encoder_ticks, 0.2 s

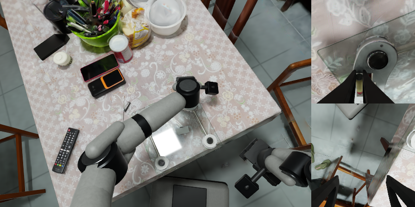R joints -92 55 -112 -117 -11 4 -49, 288 -154 133, -1 0 -100, 64 77 0, 66. L joints -46 13 -60 -70 -20 49 -65, 511 67 32, 0 -2 -100, -99 -12 1, 9. Camera 240 70 809, 29 14 -95, 11 -99 -11
1002,2679,768,713,1918,2098,1494,66,1525,2201,1364,1249,1819,2603,1303,9

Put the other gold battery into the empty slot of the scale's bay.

1002,2679,768,713,1918,2098,1494,66,1525,2201,1358,1253,1813,2611,1303,2
